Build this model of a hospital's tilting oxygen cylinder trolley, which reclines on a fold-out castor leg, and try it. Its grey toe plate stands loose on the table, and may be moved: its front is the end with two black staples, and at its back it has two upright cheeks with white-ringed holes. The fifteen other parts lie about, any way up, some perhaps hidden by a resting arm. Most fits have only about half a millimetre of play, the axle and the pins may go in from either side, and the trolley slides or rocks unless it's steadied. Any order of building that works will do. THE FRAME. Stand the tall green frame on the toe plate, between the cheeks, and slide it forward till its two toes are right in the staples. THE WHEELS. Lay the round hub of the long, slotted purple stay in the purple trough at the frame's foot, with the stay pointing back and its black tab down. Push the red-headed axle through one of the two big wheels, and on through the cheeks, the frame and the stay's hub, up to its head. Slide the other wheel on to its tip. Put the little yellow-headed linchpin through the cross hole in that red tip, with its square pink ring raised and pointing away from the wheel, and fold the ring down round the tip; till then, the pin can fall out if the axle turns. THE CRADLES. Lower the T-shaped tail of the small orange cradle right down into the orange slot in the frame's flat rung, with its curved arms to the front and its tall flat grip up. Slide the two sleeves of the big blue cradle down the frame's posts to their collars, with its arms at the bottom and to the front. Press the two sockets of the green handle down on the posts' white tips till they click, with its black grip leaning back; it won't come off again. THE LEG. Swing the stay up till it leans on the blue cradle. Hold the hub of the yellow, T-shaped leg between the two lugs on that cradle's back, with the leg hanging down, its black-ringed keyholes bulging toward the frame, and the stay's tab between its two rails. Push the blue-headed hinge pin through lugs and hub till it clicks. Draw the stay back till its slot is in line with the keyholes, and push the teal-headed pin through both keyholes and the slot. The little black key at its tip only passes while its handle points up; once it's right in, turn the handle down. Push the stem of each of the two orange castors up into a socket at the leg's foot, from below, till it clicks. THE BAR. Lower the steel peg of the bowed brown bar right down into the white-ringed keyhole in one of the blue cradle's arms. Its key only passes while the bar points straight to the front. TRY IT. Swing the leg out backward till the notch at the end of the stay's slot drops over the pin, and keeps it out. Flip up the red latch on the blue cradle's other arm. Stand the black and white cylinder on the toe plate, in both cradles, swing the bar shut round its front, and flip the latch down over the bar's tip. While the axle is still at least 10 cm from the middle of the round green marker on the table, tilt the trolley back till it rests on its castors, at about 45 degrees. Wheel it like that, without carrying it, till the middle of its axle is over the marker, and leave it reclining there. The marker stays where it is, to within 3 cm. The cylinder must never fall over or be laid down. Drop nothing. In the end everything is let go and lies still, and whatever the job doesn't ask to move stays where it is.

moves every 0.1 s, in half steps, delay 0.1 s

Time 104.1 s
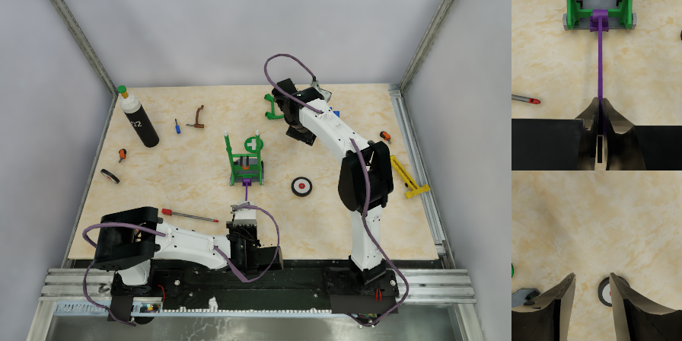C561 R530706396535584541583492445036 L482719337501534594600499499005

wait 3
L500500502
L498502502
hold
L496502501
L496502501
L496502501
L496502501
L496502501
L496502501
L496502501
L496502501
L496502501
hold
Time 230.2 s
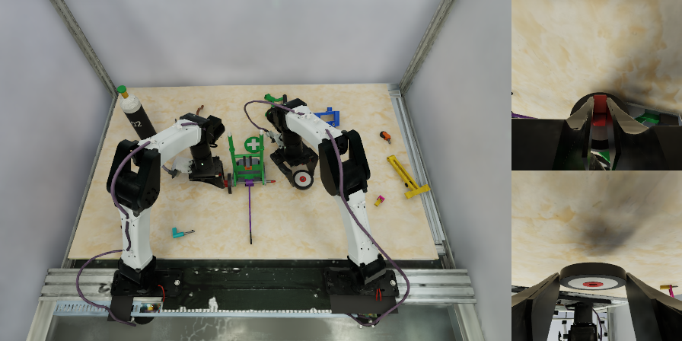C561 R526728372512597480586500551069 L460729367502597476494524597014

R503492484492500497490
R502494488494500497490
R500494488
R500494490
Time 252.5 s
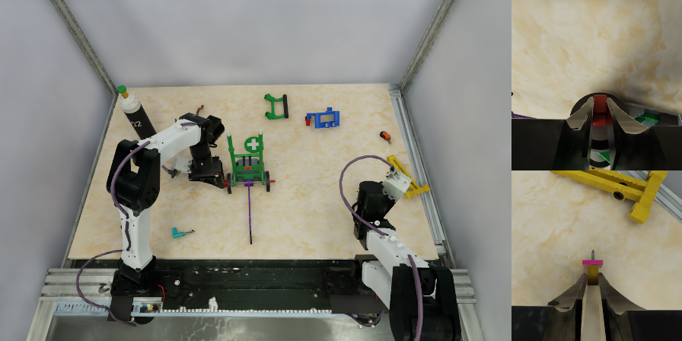C561 R588725354560546565573501432010 L460729367502597476494524597014

R501482496
R501492496
R500492500
R499488504
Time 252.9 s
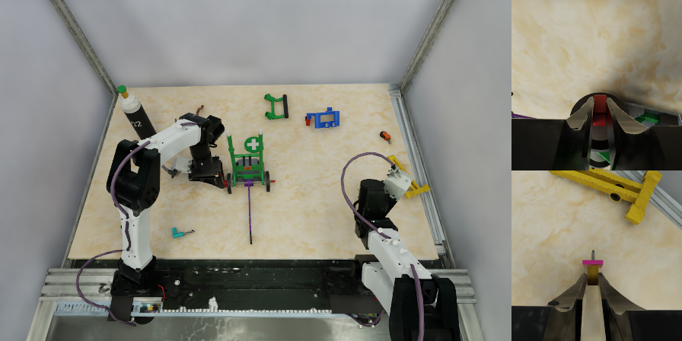C561 R588725353560549564573499432011 L460729367502597476494524597014

R499484508
R501484508
R501488506
R500494502
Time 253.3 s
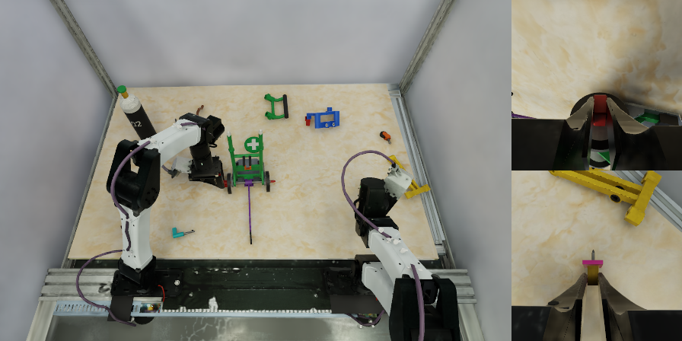C561 R588724354560548564573499432011 L460729367502597476494524597014

hold
hold
hold
hold
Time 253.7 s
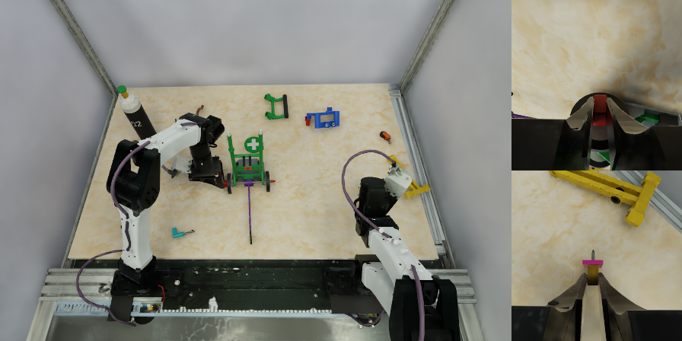C561 R588723354560548564573499432011 L460729367502597476494524597014

hold
R483500505494504509490
R466502511489506518490
R442500517481512531490
R431506513473520538490
R423514501467526541490
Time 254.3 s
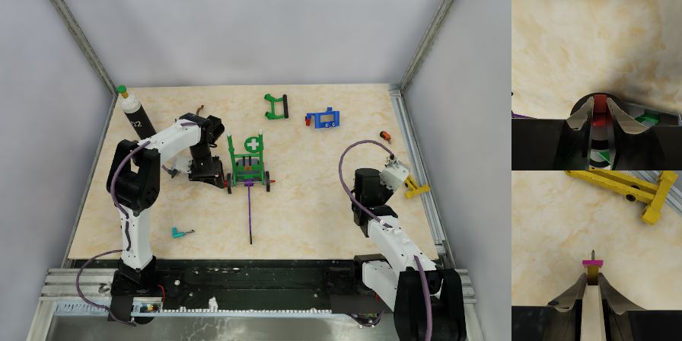C561 R582720358556555562572504431011 L460729367502597476494524597014

R420522491462530542490
R422526481460532544490
R421526475458532546490
R417524474458530546490
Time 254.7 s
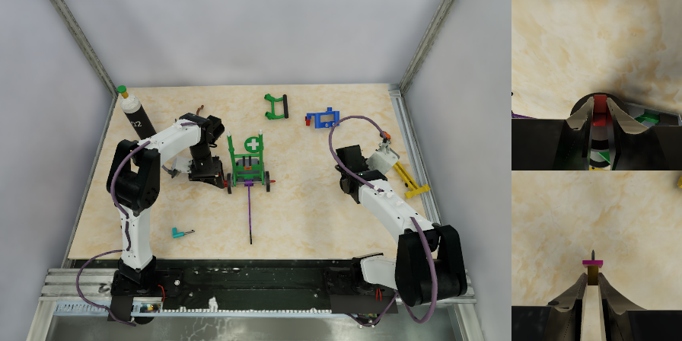C561 R569719364550572549563509423011 L460729367502597476494524597014

R413522473458530548490
R411520475456528547490
R411518473455528549490
R409516473455528549490
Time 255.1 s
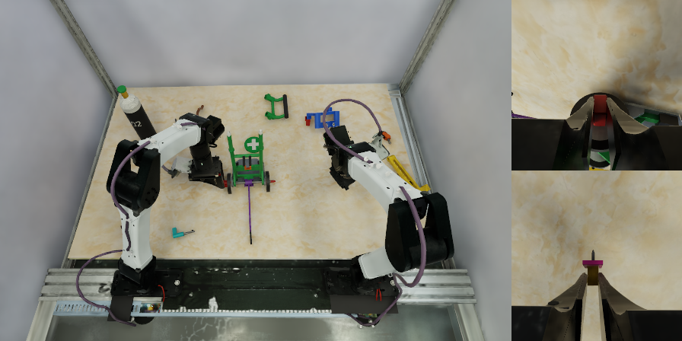C561 R556718367536588530549510413011 L460729367502597476494524597014

R405514472453528549490
R403510474453528549490
R403508474453526549490
R403506474453526549490
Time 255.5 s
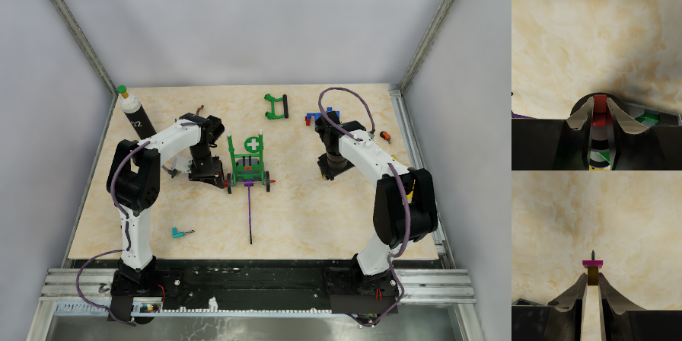C561 R544718370520597516538507408011 L460729367502597476494524597014

R403504472453526549490
R401502475453526551490
R398500477453526551490
R398498477453526551490
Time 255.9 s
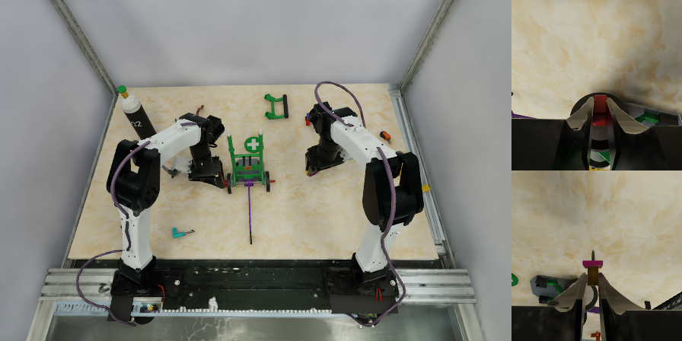C561 R531718373500600502526502403011 L460729367502597476494524597014

R398496479453526551490
R402494480453524549490
R410494479456522545490
R425494477459520540490
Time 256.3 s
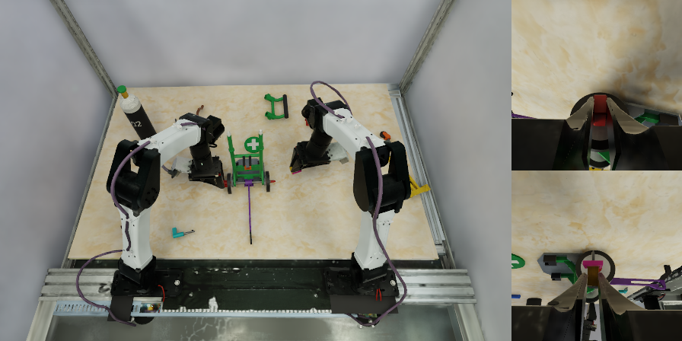C561 R517717376476597489515492401011 L460729367502597476494524597014

R435498475464518535490
R445500475466514531490
R453502476469512525490
R459502481474510524490
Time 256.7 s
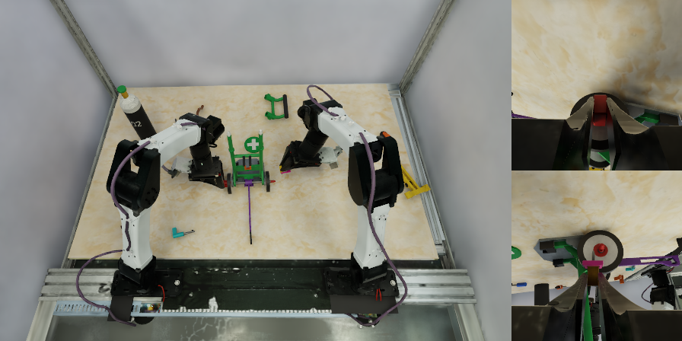C561 R511717375465592483510485402011 L460729367502597476494524597014

R464502484476508520490
R466502484479508519490
R468504485479508519490
R466506482479508519490
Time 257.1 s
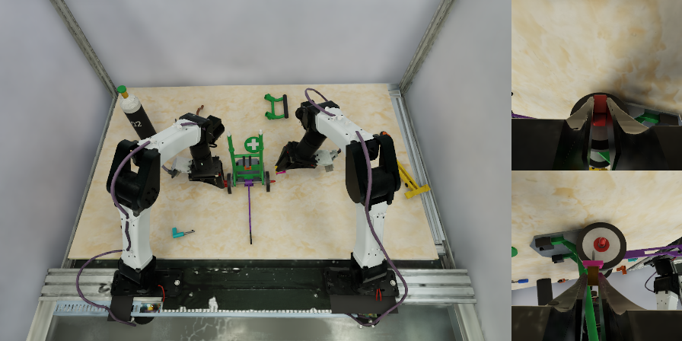C561 R507718375459589480507481402011 L460729367502597476494524597014

R473508481481506517490
R479508480481504515490
R484508477482502511490
R488508476480502509490
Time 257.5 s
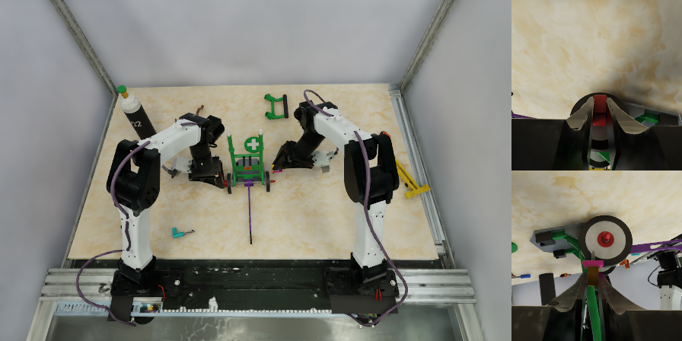C561 R505718376455587480506481402011 L460729367502597476494524597014

R490508474480502509490
R490508474480502509490
R492506476483502507490
R496504477485500506490
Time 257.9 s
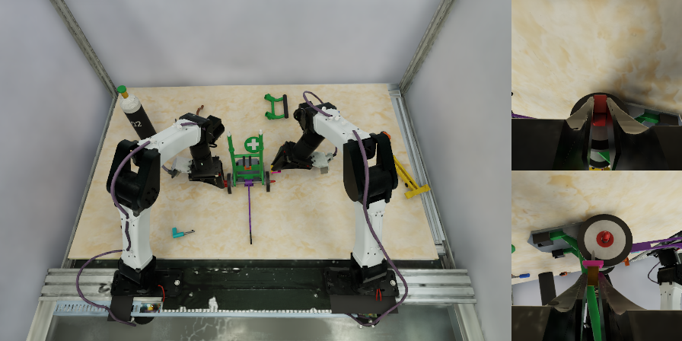C561 R504718376453585478506478403011 L460729367502597476494524597014

R499502482489500502490
R500500488494500501490
R501500492
hold
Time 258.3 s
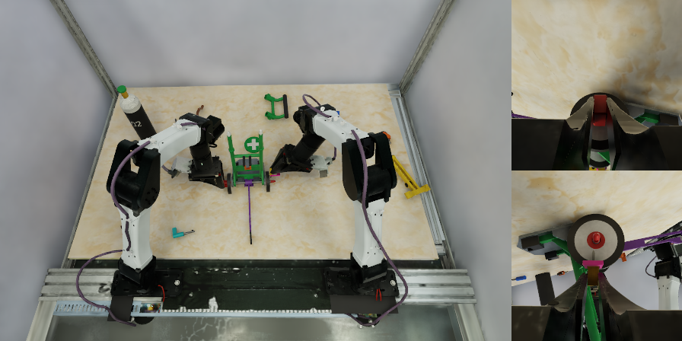C561 R504719373451583473507473404011 L460729367502597476494524597014

hold
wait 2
R504504501
R509508497504502499490
R509510497505502497490
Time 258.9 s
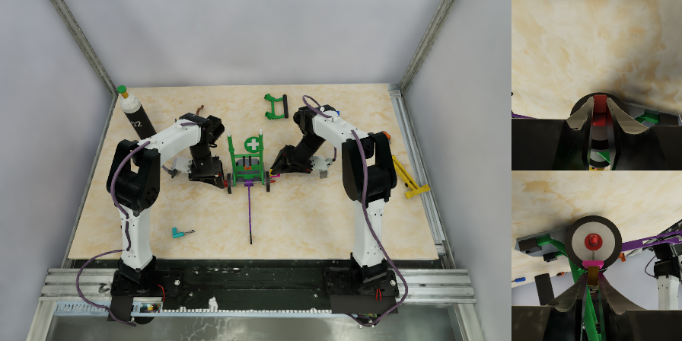C561 R504720372451583472506472404011 L460729367502597476494524597014

R508504503508502499490
R504492515512502500490
R503486519512502500490
R503484517512502500490
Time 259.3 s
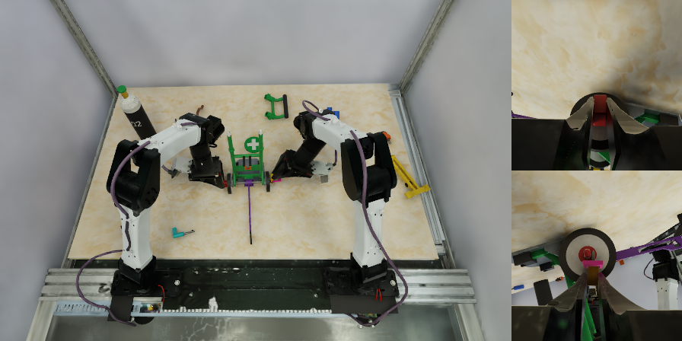C561 R504722370452583470506469405011 L460729367502597476494524597014

R503484517512502500490
R504484515510502500490
R504486515510500500490
R504492511506500499490
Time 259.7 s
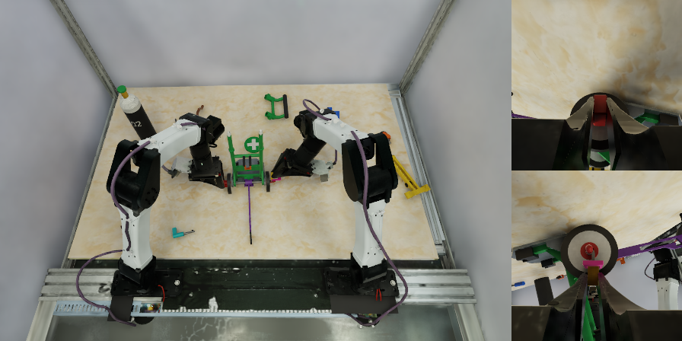C561 R504721371452583473506472404011 L460729367502597476494524597014

R503498507
R503500505
hold
hold
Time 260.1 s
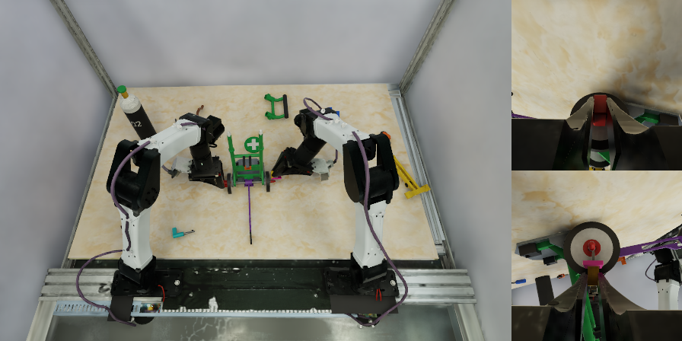C561 R505720372452584474506474404011 L460729367502597476494524597014

hold
hold
hold
R501504496
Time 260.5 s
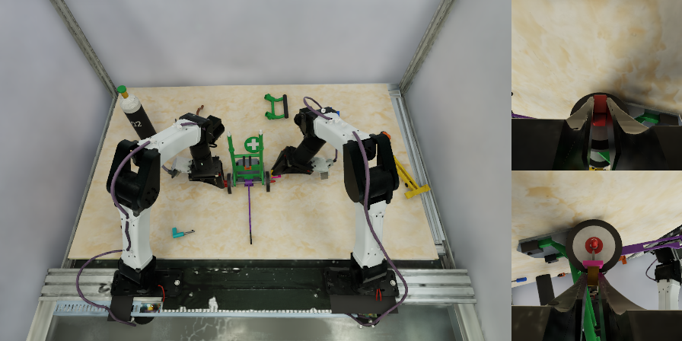C561 R504720373452584475506475403011 L460729367502597476494524597014

R501504496
R501504496
R501504496
R499504496
R497504493
R497504495
R499504496
R501504496
R501504496
R501504496
R501504496
R501504496
R501504496
R501504496
R501502496
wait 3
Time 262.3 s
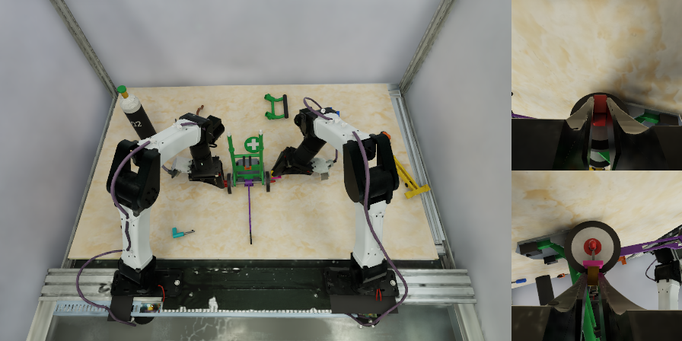C561 R505720372452584474506474404011 L460729367502597476494524597014

hold
R500502500504502501490
R502506498506502501490
R500508500506502501490
R502508502508500499490
R498502510508500499490
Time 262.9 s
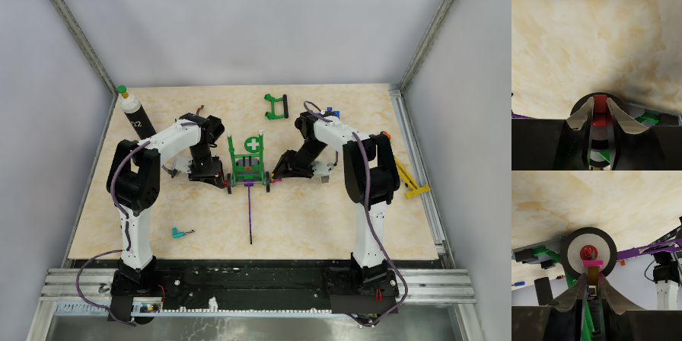C561 R505723370452583473506472404011 L460729367502597476495524597014

R498496512508500499490
R498494512508500499490
R498494512508502499490
R498494512508502499490
R498494512508500499490
R498492512508500499490
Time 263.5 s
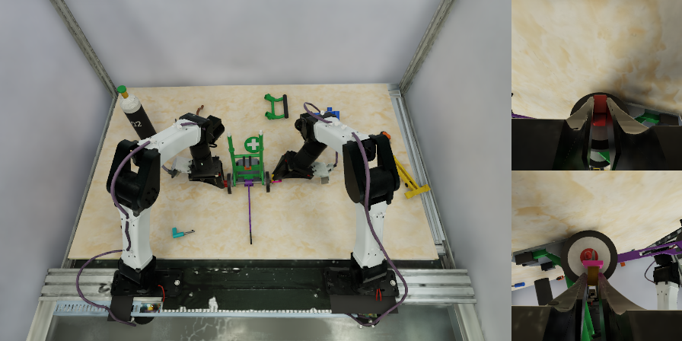C561 R505723370452583474506473404011 L460729367502597476495524597014

R498492510506500499490
R499492508506500499490
R499494508506500499490
R497494508
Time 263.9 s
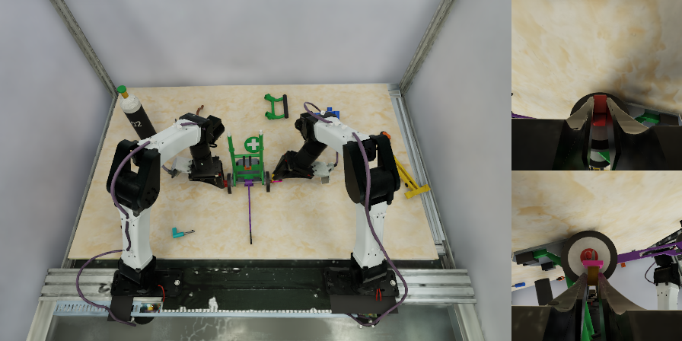C561 R505723370453584475505474404011 L460729367502597476494524597014

R497496506
R495498503
R495498503
R495498503
R497498504
R497498504
R497498504
R497498504
R499498504
R499498504
R497498504
R499492506
R499486506
R499478508
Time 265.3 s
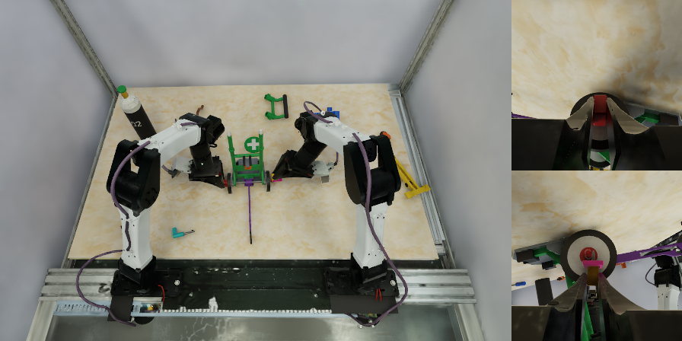C561 R505722371453585476505475403011 L460729367502597476494524597014

R499472508
R501478504
R505486495
R506500487490500498490
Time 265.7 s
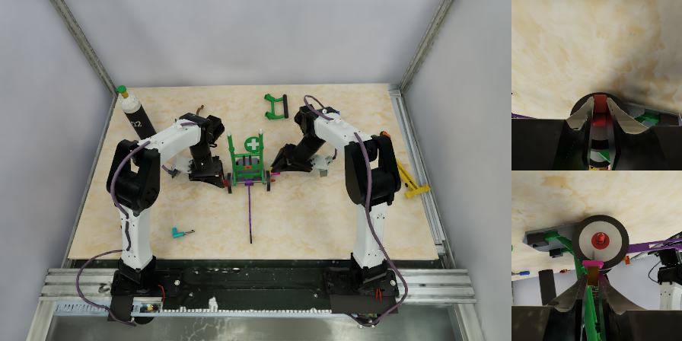C561 R504718375451585481506482402011 L460729367502597477494524597014

R506506487488500498490
R506508487488500498490
R507512483486500498490
R508516479485500495490
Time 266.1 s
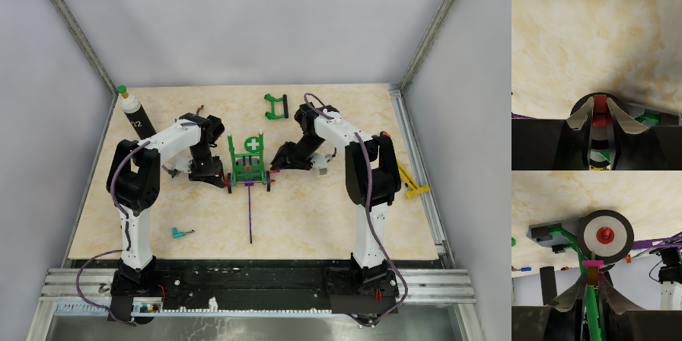C561 R503717376451585482506483402011 L460729367502597476494524597014

R508516477485500495490
R508516477485500495490
R508516479485500495490
R508516477485500495490
R508516479485500495490
R507516481486500498490
R507516485488500498490
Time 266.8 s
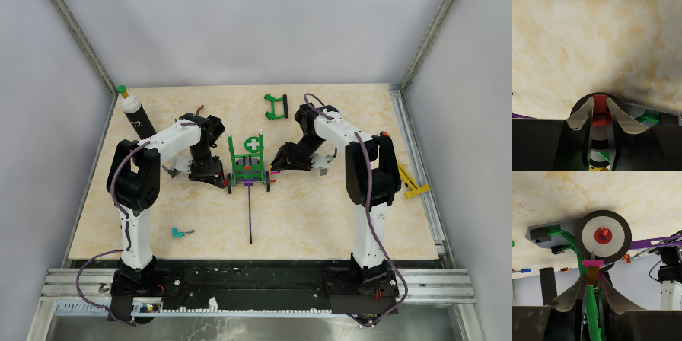C561 R504718375452585480505480402011 L460729367502597476494524597014

R504514490492500499490
R503508494
R501504496
R500500498
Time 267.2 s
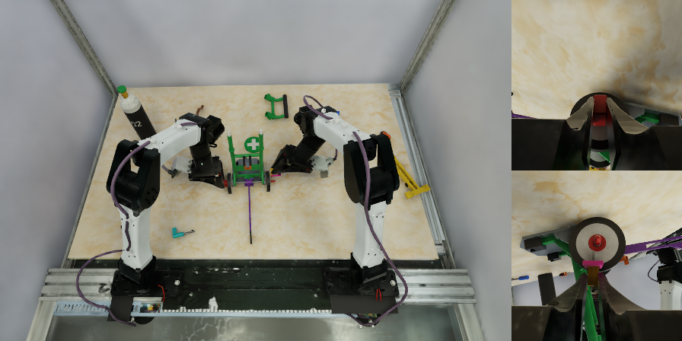C561 R504719374452585477505477403011 L460729367502597476494524597014

hold
R501502494
R502506490
R502504490
hold
R497494506506500503490
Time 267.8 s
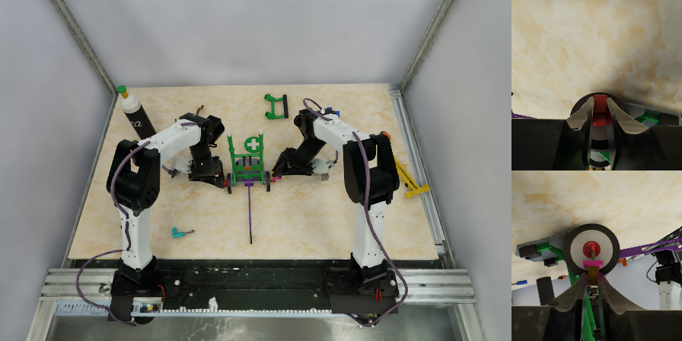C561 R505721372453585475505474404011 L460729367502597476494524597014

R497492506506500503490
R497492506506500503490
R499492504
R500494502
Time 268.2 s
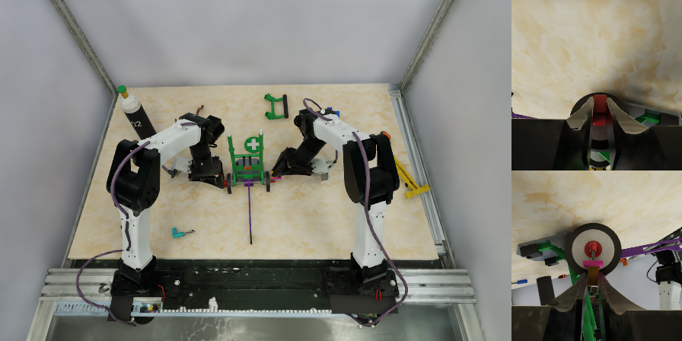C561 R504721372453584475505475403011 L460729367502597476494524597014

R500492502
R500490502
R500490502
R500490502
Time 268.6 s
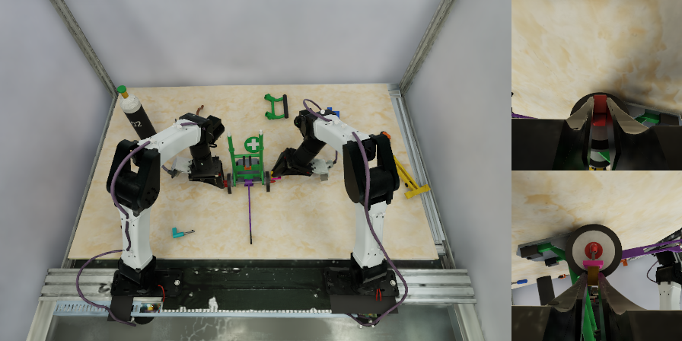C561 R504721372452584476505475403011 L460729367502597476494524597014

R500492502
R500496500
hold
hold
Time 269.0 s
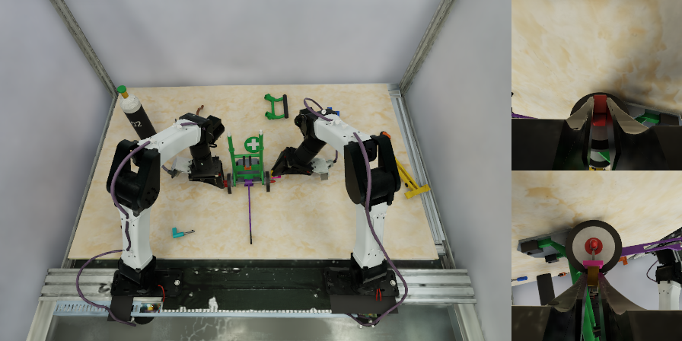C561 R504720372452584476505476403011 L460729367502597476494524597014

hold
hold
R500502498
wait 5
R500502500
hold
R500504500
hold
hold
hold
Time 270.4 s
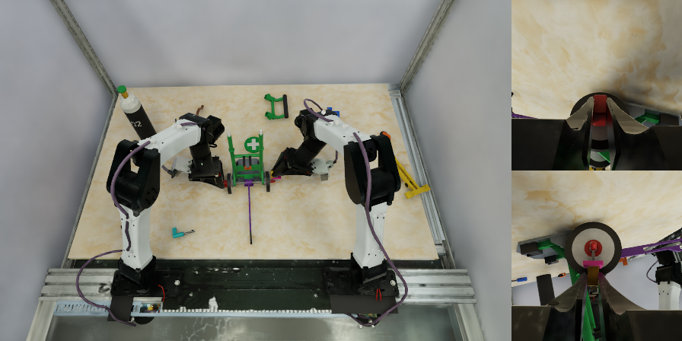C561 R504721372452584477505476403011 L460729367502597476494524597014

hold
hold
R500504500
R500504498
R500506498
R502506498
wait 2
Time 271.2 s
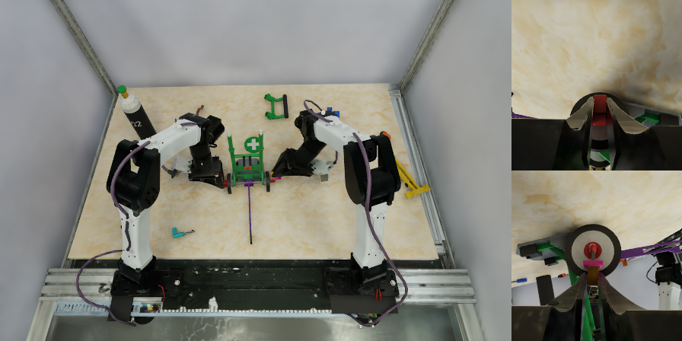C561 R504721372452584477505476403011 L460729367502597476494524597014

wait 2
R500504500500498500490
R502508498500496502490
R500512498
R499516496
R499520494498496500490
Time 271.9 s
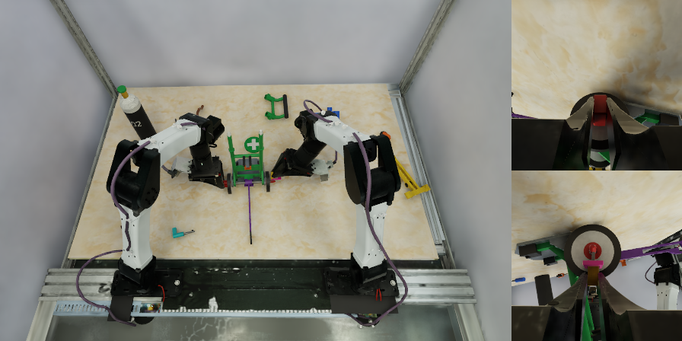C561 R504722372452584477507477403011 L460729367502597476494524597014

R499522494
R501518494
R501518494
R501516496
